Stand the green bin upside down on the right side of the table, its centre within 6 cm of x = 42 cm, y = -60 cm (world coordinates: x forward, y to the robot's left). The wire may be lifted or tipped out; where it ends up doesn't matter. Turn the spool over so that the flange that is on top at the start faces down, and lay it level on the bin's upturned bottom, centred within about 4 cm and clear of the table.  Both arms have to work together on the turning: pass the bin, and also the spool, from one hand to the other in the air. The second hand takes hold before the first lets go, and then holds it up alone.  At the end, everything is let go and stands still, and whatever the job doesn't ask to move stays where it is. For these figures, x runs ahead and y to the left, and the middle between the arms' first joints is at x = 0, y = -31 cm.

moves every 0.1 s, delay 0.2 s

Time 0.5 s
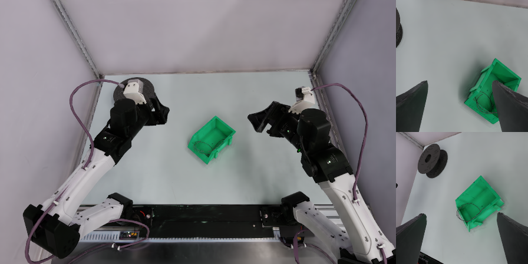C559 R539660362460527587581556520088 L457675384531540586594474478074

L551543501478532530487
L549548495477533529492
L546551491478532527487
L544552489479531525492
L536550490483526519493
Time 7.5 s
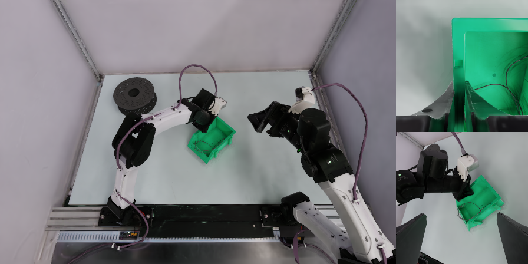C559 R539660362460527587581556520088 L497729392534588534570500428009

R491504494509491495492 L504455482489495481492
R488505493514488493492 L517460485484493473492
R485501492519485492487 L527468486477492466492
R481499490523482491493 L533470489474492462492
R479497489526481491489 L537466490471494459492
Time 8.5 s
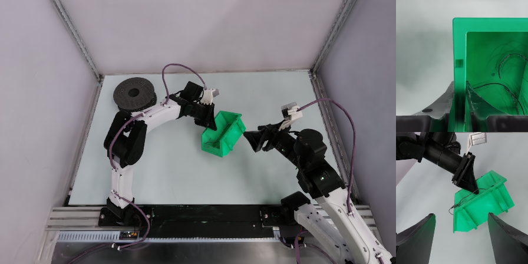C559 R533668355441511580578533553063 L508717387573567511563440450009

R479492491528486493491 L505447484467511466492
R477491497525488495495 L499448484471512470492
R474488507520491497500 L496455485478511477492
R473487515515495498500 L494462487483510483492
R476488517511497499500 L494470489489508488492
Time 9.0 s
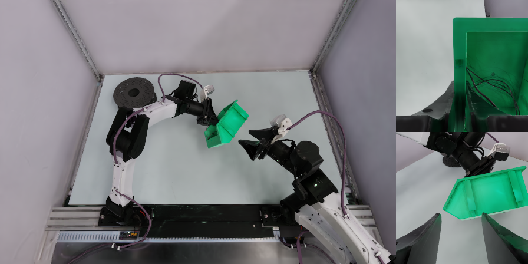C559 R526670351428497569568509572051 L512708385592538490535409475009

R480488514509499501500 L494476491492506491492
R490484509508501502500 L494479493494505493492
R496481505508502503500 L493481494495504495492
R499484503507501503500 L493481495495504495492
R499485502506501503500 L494483496496504496492
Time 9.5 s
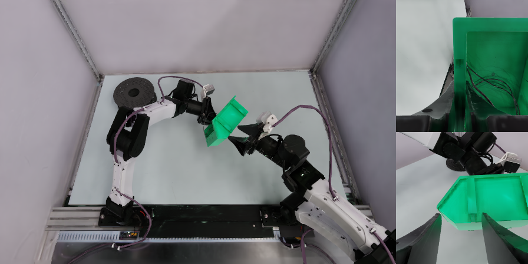C559 R518671356424496565565503576051 L512704383595528483525405482009

R499487502505501502500 L496485496497503497492
R499489501504501502500 L498487496498502498492
R499491501504501501500 L500489497
R499492501 L501490499
R500495501 L501491500
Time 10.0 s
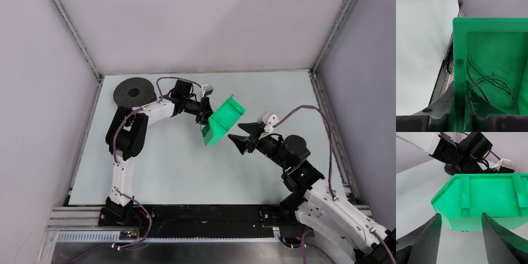C559 R518668356425492565565501576051 L510702382595524479522403487009

R500497501 L501491501
R500497500 L501492501
R500498500 L501493501
L501496500
hold
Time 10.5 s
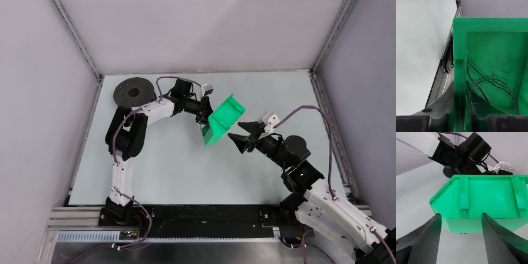C559 R518667356425490566566500575051 L510701382595524479521403486009

L500502501
L500503501
L500503501
L500503501
L500503501
L500503501
L500503501
L500503501
L500503501
R495500504500499501500 L501503500
R491499509 L501503500
R484498516500499503493 L500503501
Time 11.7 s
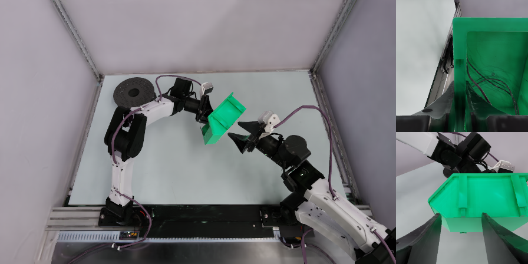C559 R518667357425490566566500575051 L510699382595523479521403485009

R480496518501499503493 L500503501
R480492517503499505495 L500502501
R487488511504500505500 L500502500
R491487509504500506492 L500502500
R493486507504501506492
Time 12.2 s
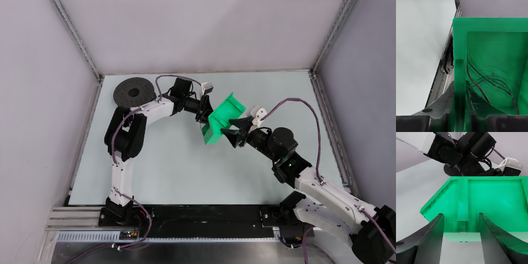C559 R512671363424495564565501576044 L510699382595524480521403485009

R492490508503501505495
R493495507502501504500
R494495506502501503500
R496493504502501503500
R496495504501501503500
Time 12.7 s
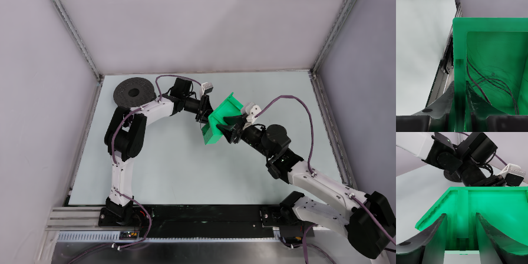C559 R508671366424492564564501576036 L510699383595524480521403485009

R497498504
R497499504
R498500503
hold
hold
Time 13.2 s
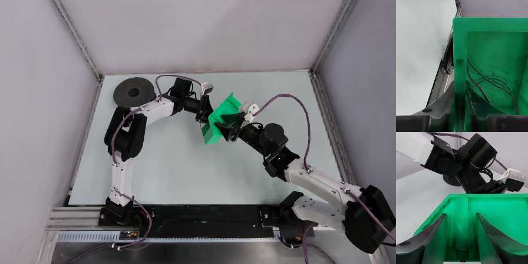C559 R506670368424489564565500576036 L510699383595524480521403485009

hold
R501501500499500501464
R501501500499500501464
R501501499500500501477
R501501499500500501491
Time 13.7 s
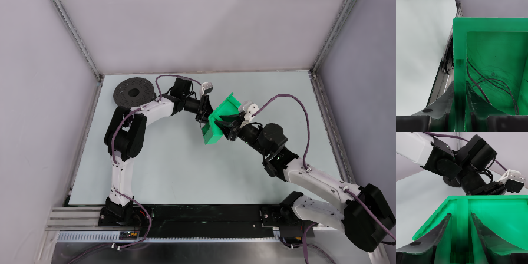C559 R506670368424489564565501576010 L510699383595524480521403484009

R501501499500500501490
R501501499500500501490
hold
hold
hold
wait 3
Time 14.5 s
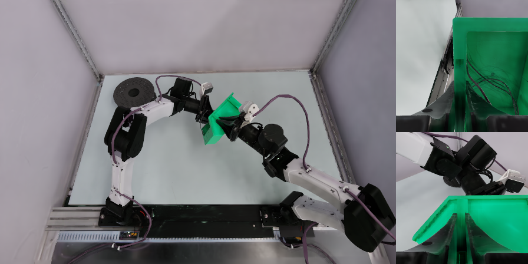C559 R506670368424488565565501576010 L510700383595524480521403485009

hold
L500500500500501500532
L500500500500501500532
L500500500500501500528
R500498501
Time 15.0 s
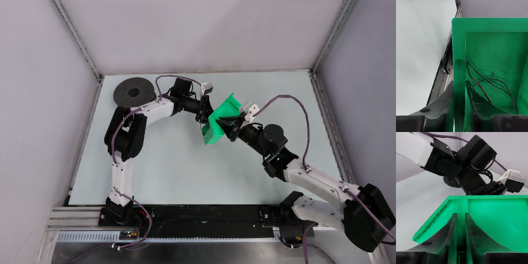C559 R506671368425489565565502576010 L510699382595524480521403485038

R500497501
R500498500
R500498500 L501501502
R500498500 L495499503
R500498500 L488497504
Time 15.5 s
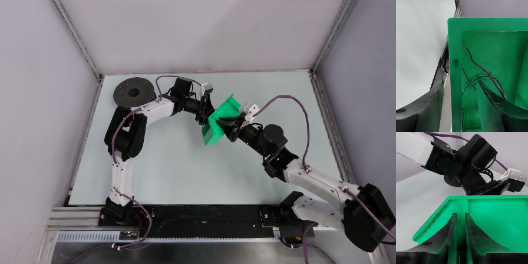C559 R506671368425489565565503576010 L510700382595524479521403486040

R500498501 L474494507
R500498501 L461491511
R500503508500502495490 L453492516504497503500
R501509515499504490490 L451496517507496505500
R503521529496507481490 L455508520513494512509
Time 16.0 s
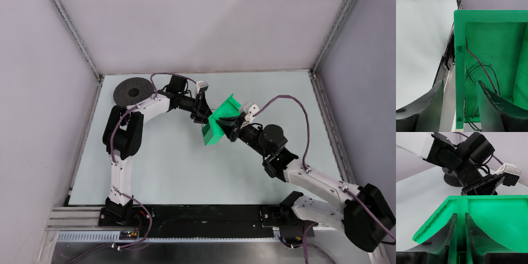C559 R506671368425489565565502576010 L503699386595524480522404485040

R506531540494510473490 L460518524518493518509
R513543548491512465490 L460528533524490526513
R520554549489512459490 L458535541527489531508
R528560545487509455490 L449536546529487535512
R533562539486507453490 L442533551529487538508
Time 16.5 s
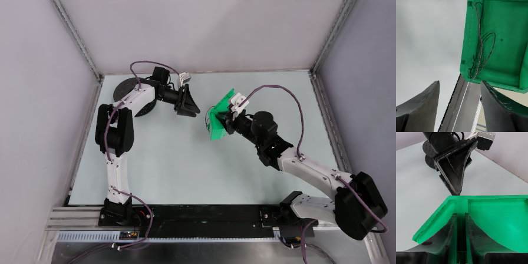C559 R506678379429509570569489572010 L488701396592540495537412470052

R539562531484504452490 L433528551528487540512
R542560524483501452490 L426521552528487542508
R547557517481498453490 L419515549526487544513
R550555512479495453490 L413510545524487545508
R553552505477492454490 L408500541522488546512
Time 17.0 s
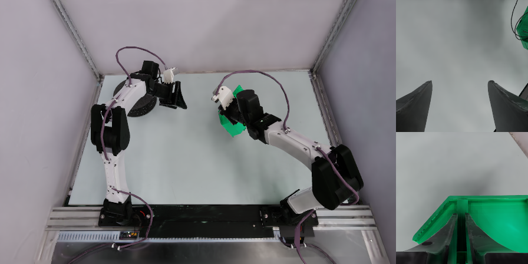C559 R516696395450552569561465571010 L468712413567570524572447455069

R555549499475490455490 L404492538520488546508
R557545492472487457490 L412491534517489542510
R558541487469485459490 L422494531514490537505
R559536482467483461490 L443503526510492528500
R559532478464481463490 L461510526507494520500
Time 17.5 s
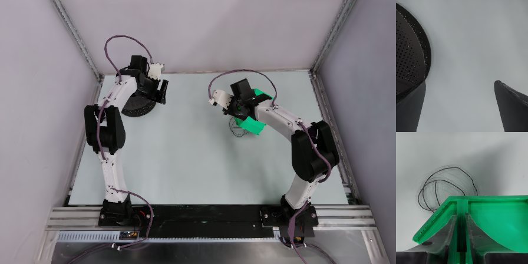C559 R531712401478584550534459585010 L439715426525585546590496457085

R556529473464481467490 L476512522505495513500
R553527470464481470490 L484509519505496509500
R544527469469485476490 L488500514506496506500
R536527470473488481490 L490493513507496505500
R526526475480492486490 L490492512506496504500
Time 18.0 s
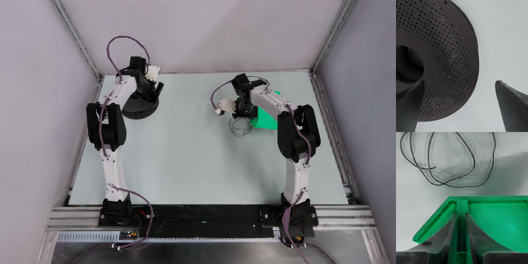C559 R547724401505599516502484599010 L429721431508587548590514459087

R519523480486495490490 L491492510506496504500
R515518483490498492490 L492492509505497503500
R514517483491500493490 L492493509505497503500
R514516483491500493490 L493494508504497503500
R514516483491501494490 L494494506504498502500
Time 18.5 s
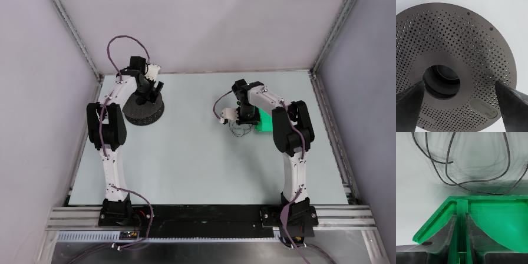C559 R550730399510599507494494600010 L428720432507586550590516460087

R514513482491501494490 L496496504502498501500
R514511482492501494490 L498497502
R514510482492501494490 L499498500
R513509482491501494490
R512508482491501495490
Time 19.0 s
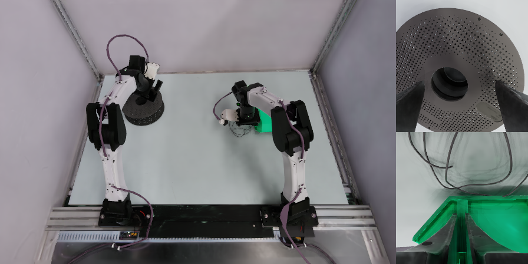C559 R551732399511599507493494600010 L427719434504585553591519463087

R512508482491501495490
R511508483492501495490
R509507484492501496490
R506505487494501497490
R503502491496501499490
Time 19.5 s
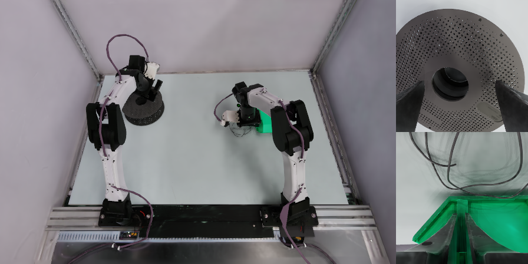C559 R553734397515599504493497600010 L427719435504585553591519463087

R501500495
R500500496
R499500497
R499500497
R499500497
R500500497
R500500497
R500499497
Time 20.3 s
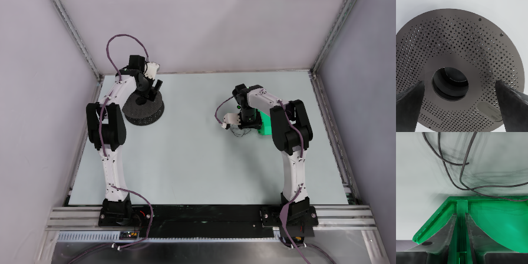C559 R554735396517599501493500600010 L427719434504585553591519463087

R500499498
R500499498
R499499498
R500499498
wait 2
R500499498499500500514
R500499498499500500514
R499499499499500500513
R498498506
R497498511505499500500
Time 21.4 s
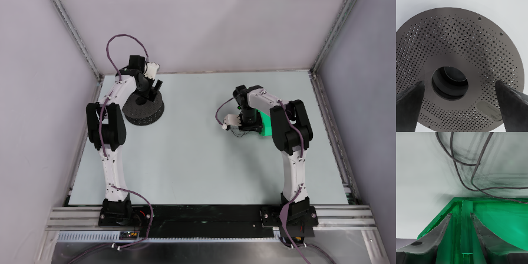C559 R555735393517599497494504600023 L427719434504585552591519463087

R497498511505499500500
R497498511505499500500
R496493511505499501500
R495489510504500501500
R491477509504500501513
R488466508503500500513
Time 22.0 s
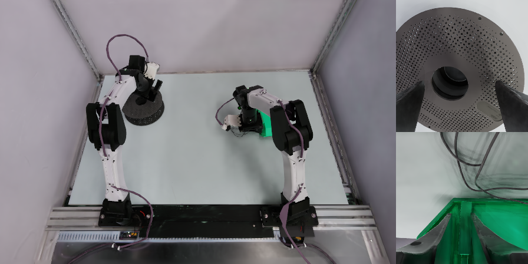C559 R554735393516599497494504600023 L427719434504585552591519463087

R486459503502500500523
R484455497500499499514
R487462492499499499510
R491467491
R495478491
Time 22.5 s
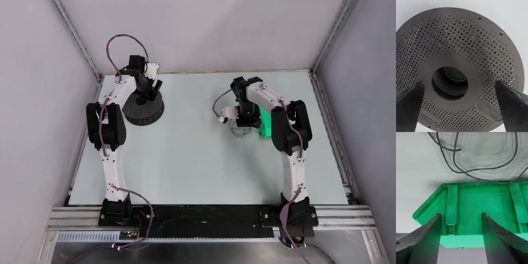C559 R550725397515599501495500600049 L426719434504585552591519463087

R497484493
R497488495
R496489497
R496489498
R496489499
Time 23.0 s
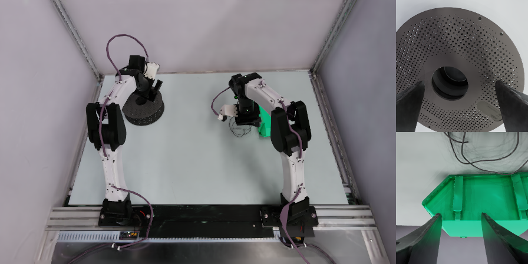C559 R550721395516599498496502600050 L426719434504585552591519463087

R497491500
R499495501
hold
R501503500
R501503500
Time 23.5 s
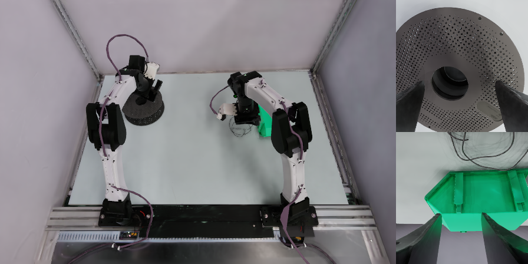C559 R548717395515599500494501600050 L426719434504585552591519463087

R501503500
R501503500
R501503500
R501503500
R501503500
R501503500
R501503500
R501503500 L504499497
R501503500 L507499493
R501502500 L514499485
R500502500 L519498479
R501502500 L521497480
R500502500 L522493485503501500500
R500502500 L519494488504501499500
R500502500 L515497487
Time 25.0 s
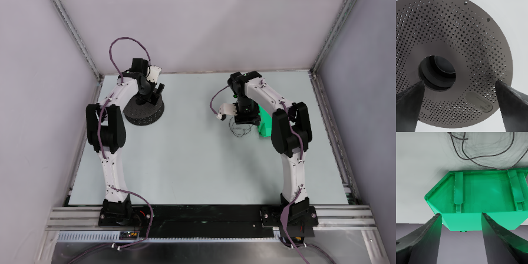C559 R548717395516599500494500600050 L430719429503586551591518463087

R500502500 L513498489
R500502500 L513498491
R500502500 L511498493
R500502500 L510499492
R500502500 L510499492
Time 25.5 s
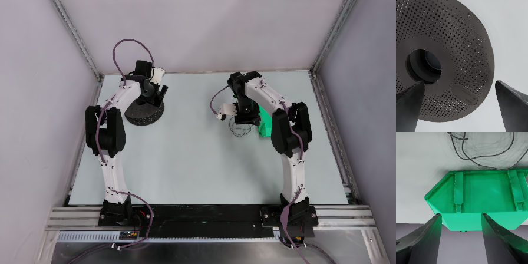C559 R548717395516599500494500600050 L434718425504585552591518463087

R500502500 L511499491
L511499492
L509499495
L507499496
L505500497
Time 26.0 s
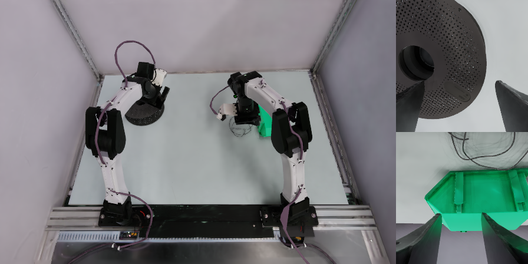C559 R548717395516599500494501600050 L436718423504585552591518463087

L505500497
L505500496
L505499497
L504499499
L502499501
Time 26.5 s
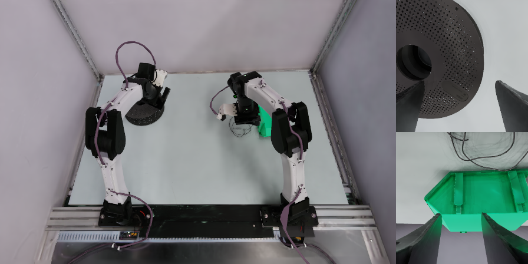C559 R548718395516599500494501600050 L436718423504585552591519463087

hold
hold
hold
hold
L498503500
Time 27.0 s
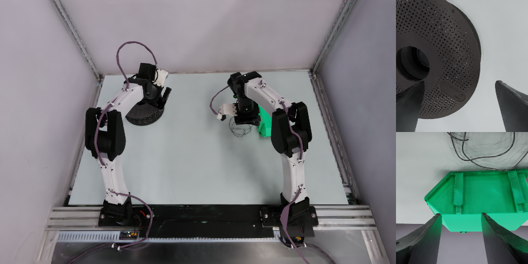C559 R548718395516599500494501600050 L437718423504584554591519463087

L497507502500500501500
L494514505501500501500
L491520509
L491518509
L491520510500500499500
L490524510498501498500
L490529509497502498500
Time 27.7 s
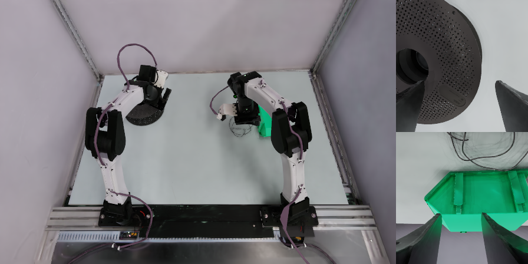C559 R548718395516599500494501600050 L437719424504583556591519464087

L493530506495503498500
L497530504494504496500
L500527503493505493500
L501526503493506491500
L501524504493506491500
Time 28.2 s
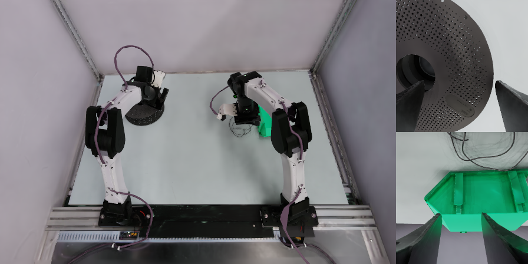C559 R548718395516599500494501600050 L434723426506583555592517465087

L503520504494506491500
L505516505494506490500
L505512504495505492500
L503511503496505495500
L501511501496504497500
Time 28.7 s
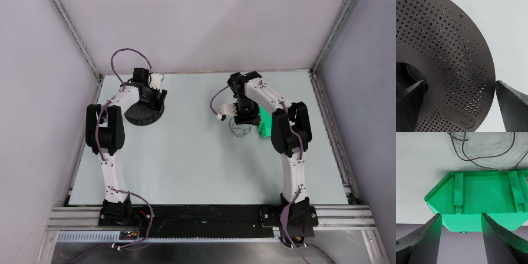C559 R548718395516599500494501600050 L435728426516584551592506462087

L501512500496503498500
L500512500496503499500
L499512500496503499500
L499511500496503499460
L499507499497502499460
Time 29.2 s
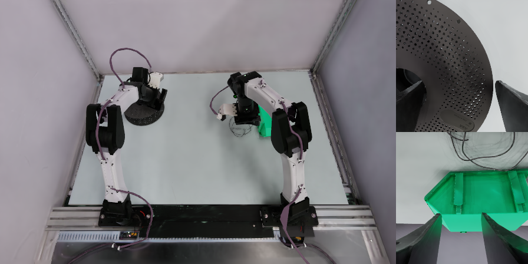C559 R548718395516599500494501600050 L436728427519584550592503460087

L500503498498501499460
L501503496498500500460
L501503497498500500460
L501503497
L501503497
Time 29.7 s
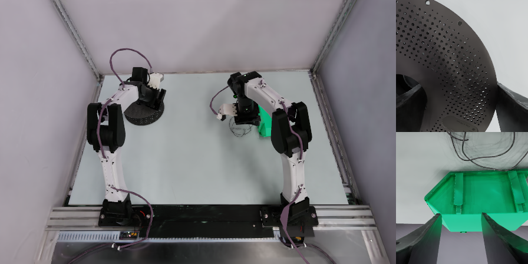C559 R548718395516599500494501600050 L435730428520585549591502458077

L501503497
L501503497
L501503497
L501503497
L501503497
L501502498
L500502498
L500502498
L500502498
L500502498
L500502498
L500502498
L500502498
L500502498
L500502499
L500502499
L499496497
L498490496
R499500500501501501500 L499478494500499498490
R497499501502502502500 L501465491500498497490
R491496503507506506500 L509453492500494490490
R484492507512510511500 L517442495501490483490
R473484510519516518507 L530434504502485473490
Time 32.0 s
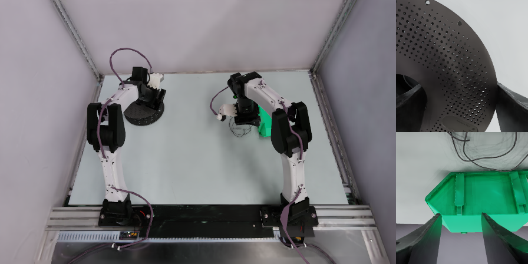C559 R548718395516599500495501600050 L435729426521586547591501458077

R464473515525520525507 L540430511504481466490
R455460519529522531509 L548425517504480460490
R449454521531523535505 L553422517503480457490
R445452520529522539507 L557417517501481453490
R444451519527521541505 L559414515499483451490
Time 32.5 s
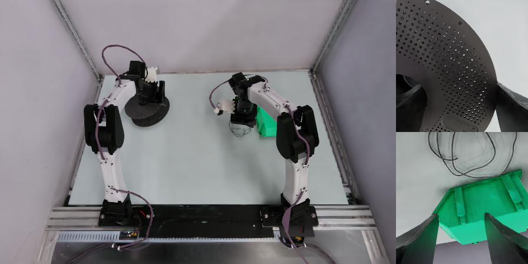C559 R541715396497598519519482596060 L444717425536582546593470481077

R443444517525519544507 L560410511496485450490
R442437516524517546505 L559405507494488450490
R442428511523514549507 L556400504493491451490
R442421507523511550505 L552394505494493453490
R444414500521507552507 L546389503493495455490
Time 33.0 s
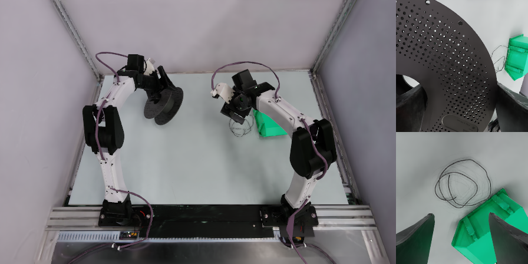C559 R528705398470585543549475584069 L459704426559568544572431509077

R446408495520504553505 L541385500493497456490
R449401485519499554507 L536385494490500457490
R453397477518496554505 L533386488488503459490
R458394466517491553507 L528386481486507461490
R463392459516488552505 L524386476485510463490
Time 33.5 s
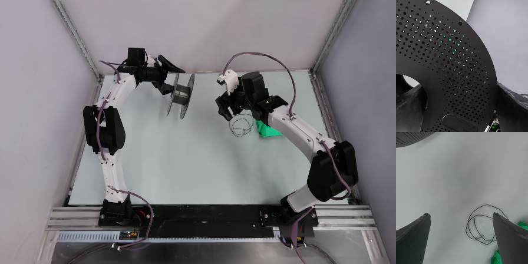C559 R513685394439552560568494573079 L473683426581546537531413539077

R465400460515486546506 L519395474487512468490
R467409463514485540500 L514405473489512473490
R465427477512487529500 L510420476496511480490
R466444488510490521500 L506433479501509485490
R471457497508494514500 L504443482507506490490
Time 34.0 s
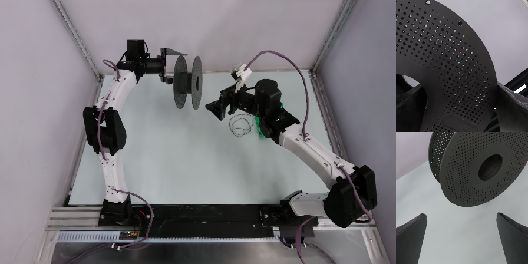C559 R502659382419509557558518579087 L480662422594524523503425566077

R476464503508496510500 L503449485511505492490
R485463503509498509500 L503452486514504494490
R492462501510499508500 L503454486516504495490
R496462499510500508500 L503455487516503495490
R497463498510500508500 L503455487516503495490
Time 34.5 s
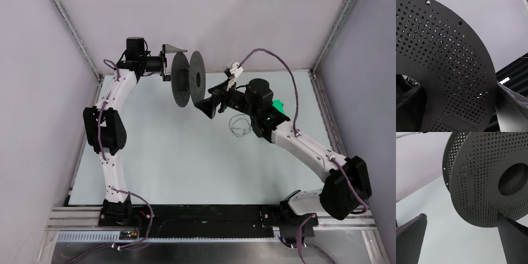C559 R493656381414502552551524583087 L480657420597519518500432573076

R497465498509500507500 L503459488515503496490
R497466498509499507500 L501464488514502497490
R497469498509499506500 L499471490511501498490
R499477499507500505500 L498483494507500499490
R500488498504500503500 L499496500
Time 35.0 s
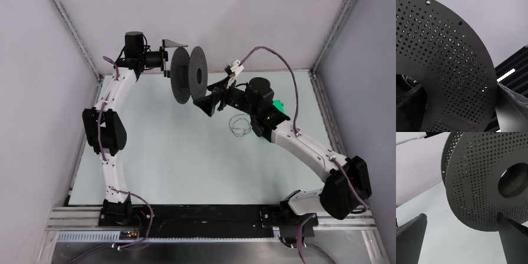C559 R492651382414497552550522584087 L482649418598514517500425566076

R500495499 L500508505
R501499499 L500513507497498501490
L500513507497498501490
L500513507497498501490
L500513507496498501490
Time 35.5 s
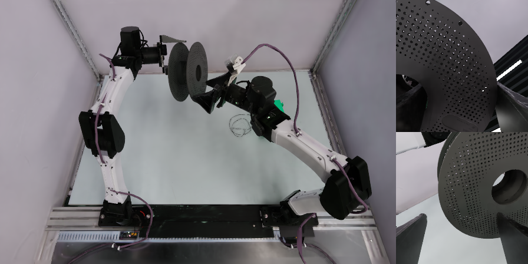C559 R492647382414491551549520585087 L481643416598511516499420560076

L500513507496498501490
L500512506497498501490
R501502499 L500509505
R500503500 L500506504
R500504500 L500503503
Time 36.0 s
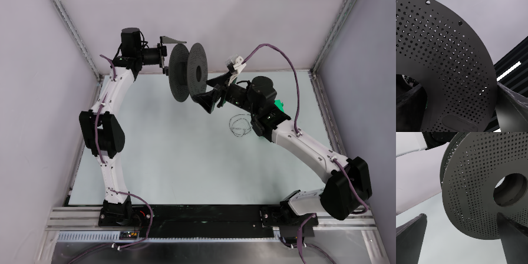C559 R492646381415491551549520585087 L481645416598512517499421562076

R500504500 L500502502
R500504500 L500502502
R500504500
R500504500
R500504500
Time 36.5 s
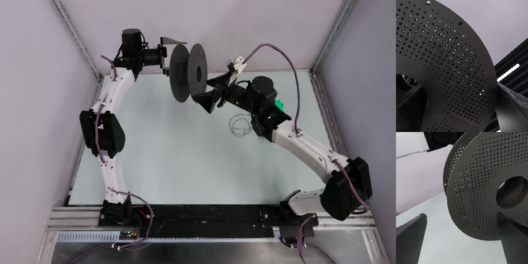C559 R492646381415491551549520585087 L481646417598512518499422562076

R500504500 L500498499
R500504500 L500498499
R500504500 L500498499
R500504500 L500498499
R500504500 L500498499
R500503500 L500498499
hold
L500498499
hold
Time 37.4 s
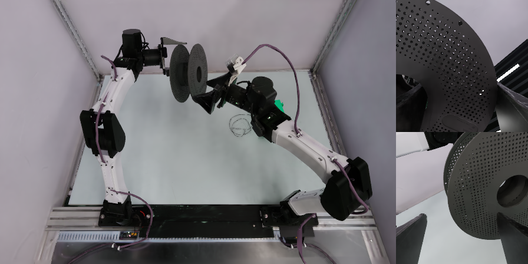C559 R492647381415492551549520585087 L481646417598513518499422562076

hold
R499500503
R497500506500499500500
R493502514500498501500
R488504521
R483503525500496502500
R483496524502496503500
R485487519505496505500
R489482513506496505500
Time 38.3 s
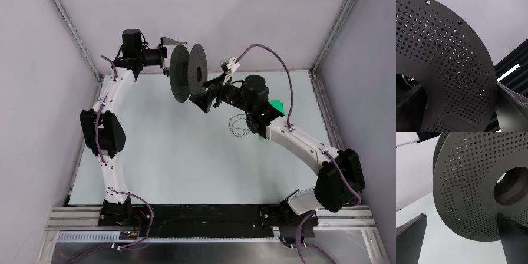C559 R488653386414496550548524584087 L481646417598513518499422562076

R490481510506494506500
R490482508506492506500 L501498499
R488484506505489506500 L501499498
R486486504505487506500 L503498497
R489488502504489505500 L503499498
